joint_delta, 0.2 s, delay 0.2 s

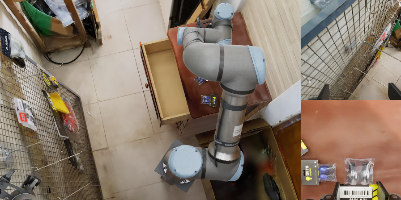R joints -150 -132 -103 -35 90 -103, 192 -820 84, 0 0 -100, 68 -73 0, 58. L joints -77 -54 -111 -77 83 12, 374 143 613, 48 -2 -88, -2 -100 1, 87. Camera 42 -67 1764, 14 -20 -97, -83 -56 0

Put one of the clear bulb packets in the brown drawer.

R517502489510500516499
